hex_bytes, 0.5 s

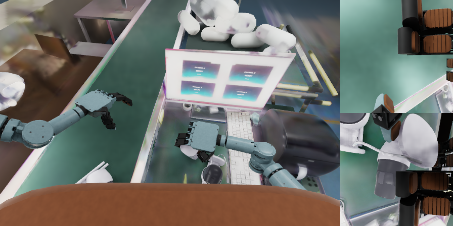R 89 654 315, 11 99 13, 73 1 -68, 65, tips -67 -66 111, -93 -150 119, -66 -155 116, -14 -81 61, 5 -91 52. L -240 559 415, 4 98 -18, 17 17 97, 122, tips -79 56 118, -108 193 102, -83 204 99, -12 82 61, 8 91 52. Base. Camera 775, -1 79 62, 100 1 0

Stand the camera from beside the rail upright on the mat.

7C080D8068198717F6DAC8057F47F7800800800800800800800800800800800800800800800800800800288800800800800800800800800800800800800800800800800800800
